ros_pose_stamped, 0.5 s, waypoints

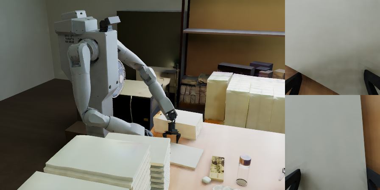R 573 -69 23, 71 8 -70, -3 -99 -14, 90. L 557 137 23, 12 -49 -86, -90 -41 11, 90. Camera 935 -1673 1098, -31 89 -34, 95 32 0
right_pose: {position: {x: 0.5727, y: -0.0687, z: 0.0230}, orientation: {x: -0.922, y: 0.041, z: -0.381, w: 0.059}}
right_gripper: {position: 0.0900}
left_pose: {position: {x: 0.5571, y: 0.1367, z: 0.0230}, orientation: {x: 0.820, y: -0.509, z: 0.187, w: 0.184}}
left_gripper: {position: 0.0899}

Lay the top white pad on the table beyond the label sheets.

right_pose: {position: {x: 0.5645, y: -0.0731, z: 0.0340}, orientation: {x: -0.935, y: -0.034, z: -0.339, w: 0.095}}
right_gripper: {position: 0.0891}
left_pose: {position: {x: 0.5600, y: 0.1413, z: 0.0330}, orientation: {x: 0.822, y: -0.500, z: 0.186, w: 0.199}}
left_gripper: {position: 0.0893}
